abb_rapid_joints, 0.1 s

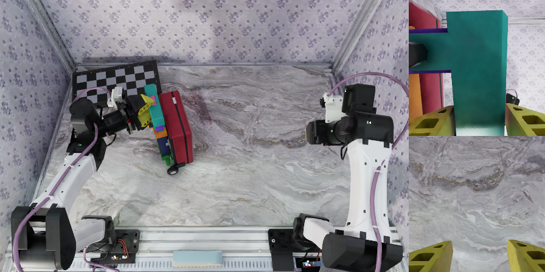R joints -11 65 78 -76 -6 -11, 242 -334 256, 47 1 -88, 2 -100 0, 45. L joints -3 67 39 25 59 -89, 317 149 286, 49 -87 -4, 5 -2 100, 38. Camera -170 -2 953, 50 0 -86, 0 -100 0
T_ROB_R: MoveAbsJ [-11.0,65.1,78.4,-75.8,-6.0,-10.9], vmax, fine, tool0;
T_ROB_R: g_MoveTo 45.2;
T_ROB_L: MoveAbsJ [-3.2,67.0,39.0,24.8,58.7,-89.3], vmax, fine, tool0;
T_ROB_L: g_MoveTo 37.6;

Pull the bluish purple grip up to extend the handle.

T_ROB_R: g_MoveTo 45.0;
T_ROB_L: MoveAbsJ [-3.0,66.1,42.2,23.3,59.5,-90.1], vmax, fine, tool0;
T_ROB_L: g_MoveTo 21.6;
